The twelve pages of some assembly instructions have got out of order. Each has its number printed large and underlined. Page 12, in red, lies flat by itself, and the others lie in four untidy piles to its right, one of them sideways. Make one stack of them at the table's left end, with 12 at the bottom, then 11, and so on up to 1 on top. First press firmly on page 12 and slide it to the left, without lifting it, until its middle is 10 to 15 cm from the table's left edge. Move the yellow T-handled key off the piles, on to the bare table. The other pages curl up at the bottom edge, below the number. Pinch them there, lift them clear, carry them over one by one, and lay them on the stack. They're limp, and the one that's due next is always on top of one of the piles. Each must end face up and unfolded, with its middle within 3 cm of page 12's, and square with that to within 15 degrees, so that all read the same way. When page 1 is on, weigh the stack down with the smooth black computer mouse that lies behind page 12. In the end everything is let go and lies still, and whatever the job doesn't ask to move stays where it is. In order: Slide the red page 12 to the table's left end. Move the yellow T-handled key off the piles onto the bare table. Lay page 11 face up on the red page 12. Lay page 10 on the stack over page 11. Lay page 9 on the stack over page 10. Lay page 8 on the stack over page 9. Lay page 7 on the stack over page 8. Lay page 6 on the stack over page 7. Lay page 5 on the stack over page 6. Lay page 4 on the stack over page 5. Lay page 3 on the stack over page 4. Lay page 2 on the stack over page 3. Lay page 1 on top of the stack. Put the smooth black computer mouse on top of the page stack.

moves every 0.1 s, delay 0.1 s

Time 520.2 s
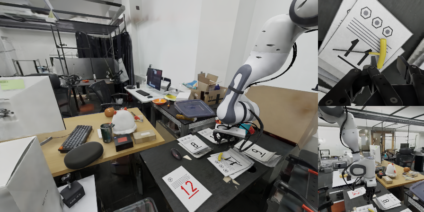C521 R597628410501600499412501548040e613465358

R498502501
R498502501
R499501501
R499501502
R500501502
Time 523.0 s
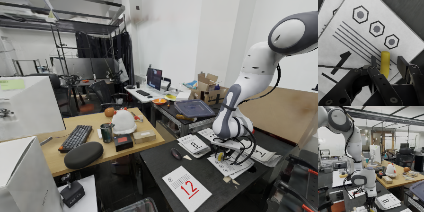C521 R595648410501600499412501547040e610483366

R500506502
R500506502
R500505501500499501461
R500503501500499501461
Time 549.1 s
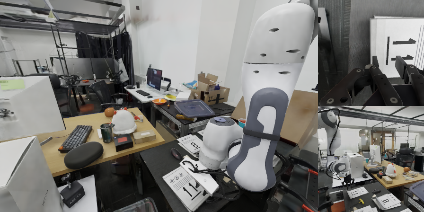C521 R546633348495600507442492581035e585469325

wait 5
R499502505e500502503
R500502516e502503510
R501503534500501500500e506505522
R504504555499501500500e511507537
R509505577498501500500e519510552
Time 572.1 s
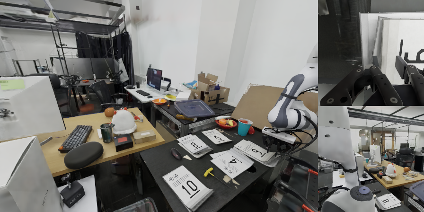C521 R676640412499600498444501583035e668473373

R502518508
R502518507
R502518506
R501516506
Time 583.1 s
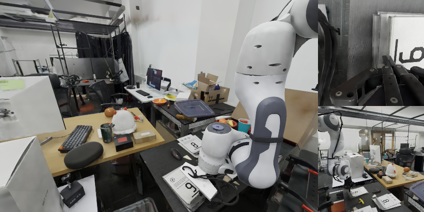C521 R547641349498600507441493581003e583475329

R492511500500501503533
R492509500500500503533
R493509500500500503530
R493508500500500503521
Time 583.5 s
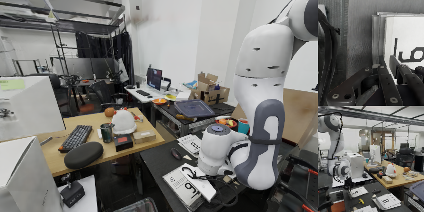C521 R547642349498600507441493581019e583476329

R493508500500500503511
R494508500
R496506499
R497504499
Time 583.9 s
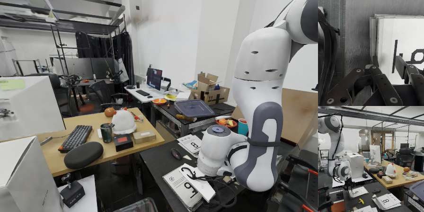C521 R546643350496600507442492581035e582477329

R498501498
R499499498
R500498498
R500498499
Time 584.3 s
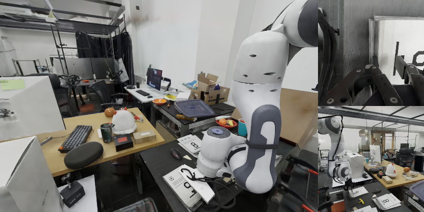C521 R545644349495600507442491581035e581479329

R501498499
R501476500
R501453500
R502455499
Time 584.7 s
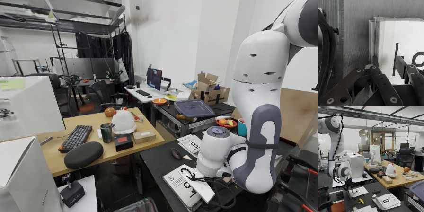C521 R544643350494600507442491581035e582478329

R507463498
R511477496
R512488496499501497500
R511494497499501497500
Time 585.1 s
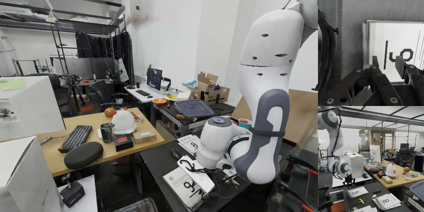C521 R542634350493599508442489580035e585470328

R510495498
R507495498
R504495499
R502496500
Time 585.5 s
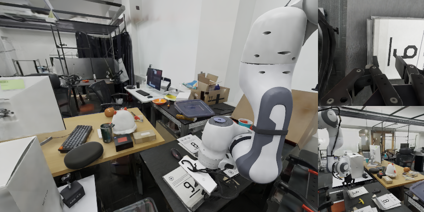C521 R545633349495600507442491581035e586469327

R500498500
hold
hold
hold
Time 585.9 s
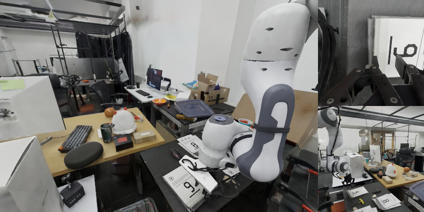C521 R545632349495600507442492581035e587468328

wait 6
R499502507e500502504
R500502525e503504513
R502502552501501500500e509507527
R505502581502503499500e516510542
R512503607501504499500e523513555
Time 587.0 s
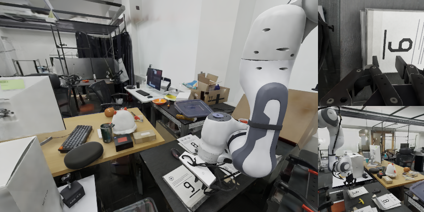C521 R546632357496600508443491581035e589468332

R523504623501504499500e531517563
R534504630500504500500e538520566
R544505626499504501500e542521563
R549505616499504501500e543522556
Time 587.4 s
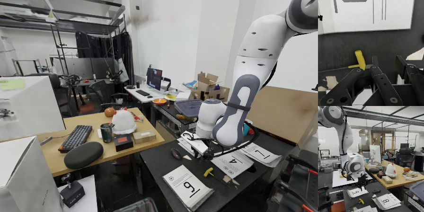C521 R556630394498600509447491584035e599470348

R548504599499503502500e541521547
R540505577499503502500e534519536
R525506551e522516524
R508507526e509513513
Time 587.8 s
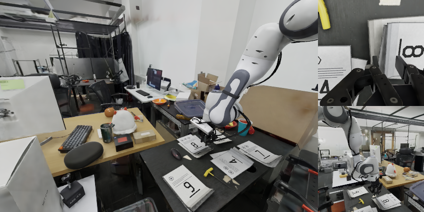C521 R574629424497600508451491587035e612473362

R496507509
R491507501
R492507500
R495506502
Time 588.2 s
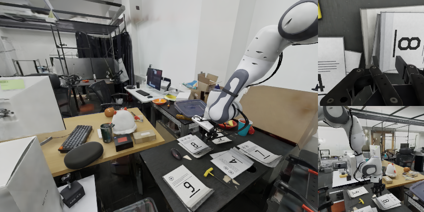C521 R575629428495600508451491587035e615474365

R498506503
R498505503
R499504502
R501502502
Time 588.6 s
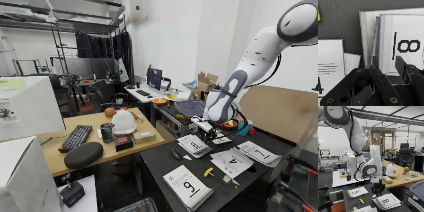C521 R574630428495600507451491587035e614475365

R502500502
R503499502
R502499501
hold
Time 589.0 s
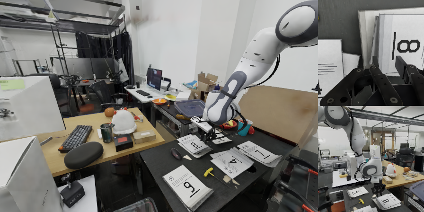C521 R574631429496600508451491587035e614476365

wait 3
R497511501
R493522504
R493522504
R493527505
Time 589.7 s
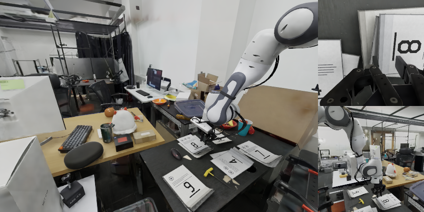C521 R574633429496600508450492586035e613478366

R494528505
R495523506
R496520506
R497517506
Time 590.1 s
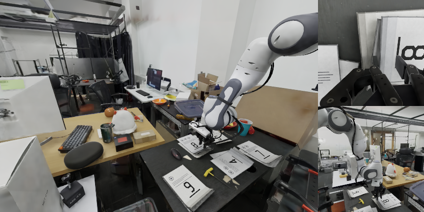C521 R573640429497600507450493586035e611484367

R497515506
R497514505
R497511504
R497510504
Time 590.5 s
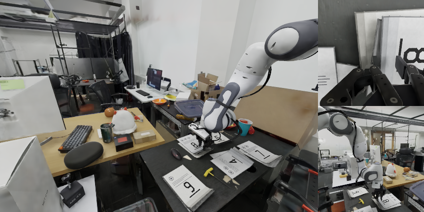C521 R573644430497600506450493586035e611488368

R497510503
R497508503
R498508503
R498508503
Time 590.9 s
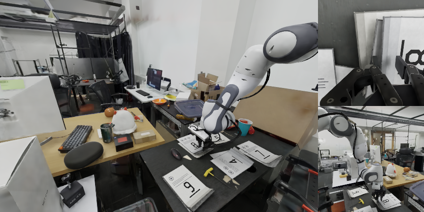C521 R572646430497600506450493586035e611490369

R498508503
R498507503
R498506503
R498505503
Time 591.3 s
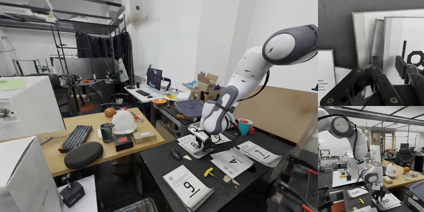C521 R573647429497600506450493586035e610491369

R498504503
R498503503
R498503503502501502465
R498502503502501502465
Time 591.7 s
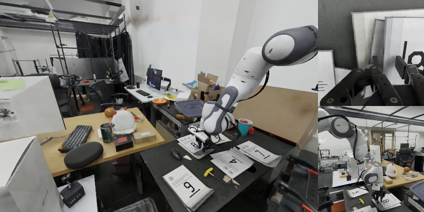C521 R572648430497600506450493586033e610492369

R498502502501501501468
R499502501500501501478
R499501501500501501488
hold
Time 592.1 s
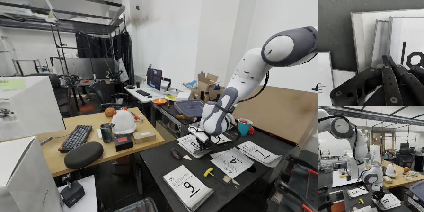C521 R572648430496600507451492587003e610492369

hold
hold
hold
hold
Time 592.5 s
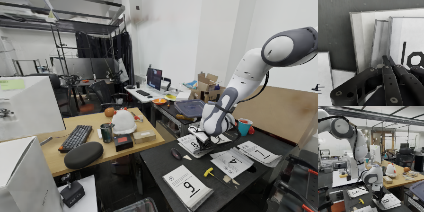C521 R572648430496600508451491587002e610492369

hold
hold
hold
hold
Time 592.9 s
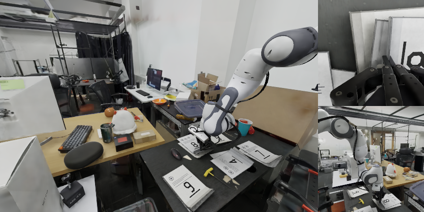C521 R572648430496600508452491587003e611492369

hold
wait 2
R500495500
R500491501
R499471503
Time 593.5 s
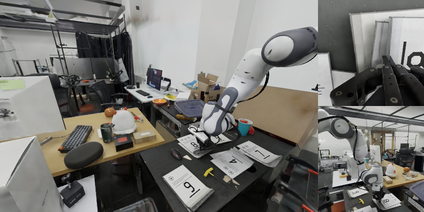C521 R572648430495600507452491587003e611492369

R499450504
R498431505
R500419502
R501415500498499498498
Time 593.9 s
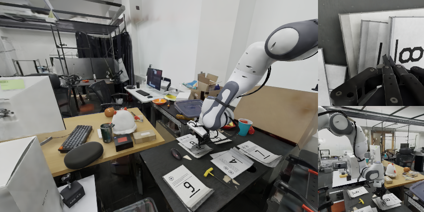C521 R569638435494599510452489587002e612486368

R502415499497499498498
R502418499497499498498
R502420500497499498498
R498423496498498498498
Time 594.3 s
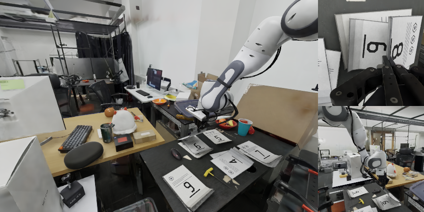C521 R566615439494599509452489587002e615471363

R493426491498496498498
R487444476498496498498
R483460463498495498498
R481475456498495498498
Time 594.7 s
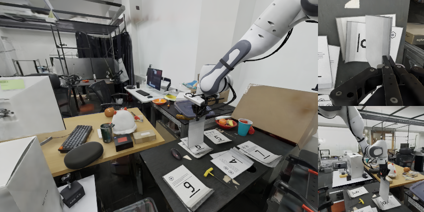C521 R561595440494599509450489586003e618460357

R481486451499496497498
R481492451499498497498
R482494452500498497498
R482494453
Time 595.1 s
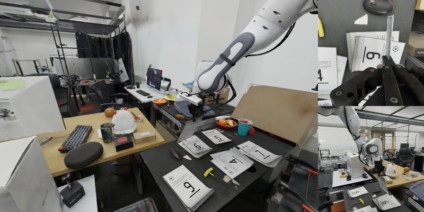C521 R553592428494600507446491584003e616456351

R482494455501498498498
R482494456
R482494457502498499498
R482495457
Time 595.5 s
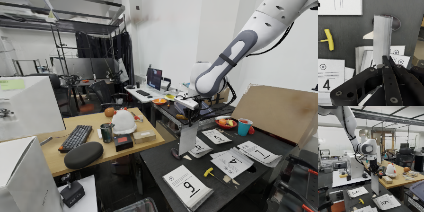C521 R544593415495600506444492582003e612454347

R482495457502498500498
R481495457
R481496458
R481496459
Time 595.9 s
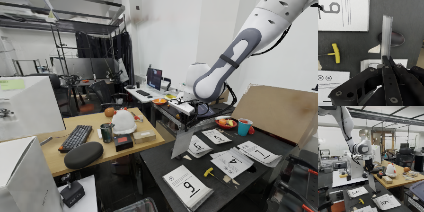C521 R536594402494600506442492581003e609453343

R481497459
R480498459
R480498460
R487504459
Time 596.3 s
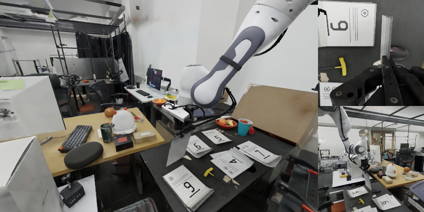C521 R528595390494600505441492581003e605453338

R493510458
R501510469
R511515473
R520520477
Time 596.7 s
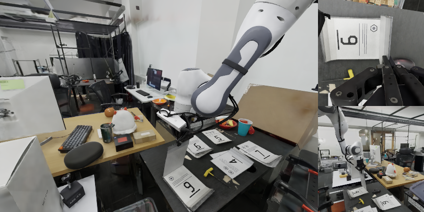C521 R523597377494600505441492580003e602453334

R526525476
R528528474
R528531473
R527533474
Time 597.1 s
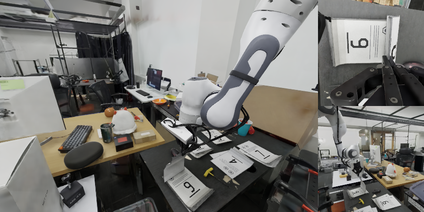C521 R529605369494600505441492581003e600454333

R525532476
R524532477
R523532477
R522533478
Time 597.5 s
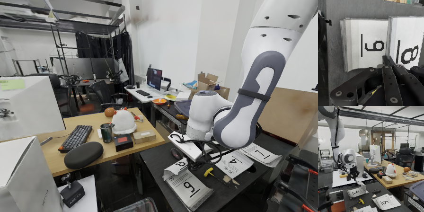C521 R535616360494600505442493581002e596458331

R520535480
R519537482
R516537486
R514537489
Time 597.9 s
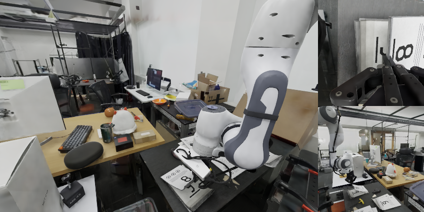C521 R541627353495600505441493581002e590464330

R510533493
R507529497
R503523501
R501519503
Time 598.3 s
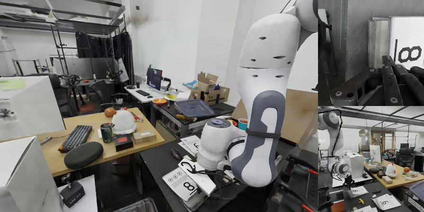C521 R544636349495600505441493581003e585471329

R500514504
R499511505
R499507505
R499505505
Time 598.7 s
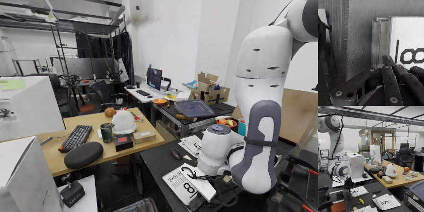C521 R545642348495600505441493581003e583476330

R499502505502501500533
R499500505502501500533
R499499505502501500530
R500499505502501500521
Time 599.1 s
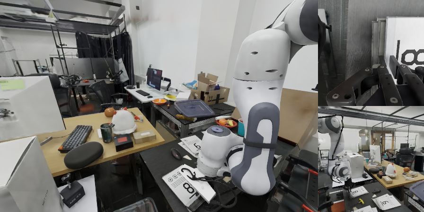C521 R545643348495600505441493581019e582478330

R500499505502501499511
R500499504
R500499503
hold
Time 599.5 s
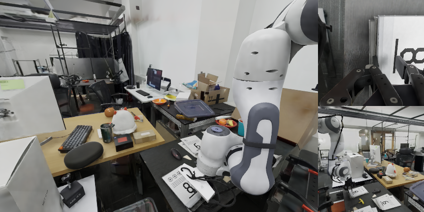C521 R545643349495600506442492581035e582478329

hold
hold
hold
hold
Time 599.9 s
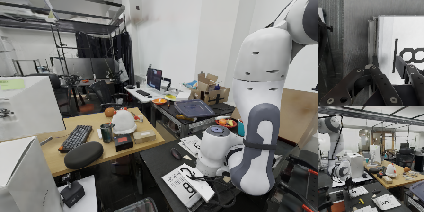C521 R545643350495600507442491581035e582477328

hold
R501478499
R501456499
R501456499
R504463498
R507475496
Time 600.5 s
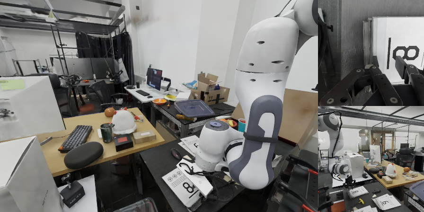C521 R543637351495600507442491581035e584473327

R509486495
R509492495
R507493496
R505493497
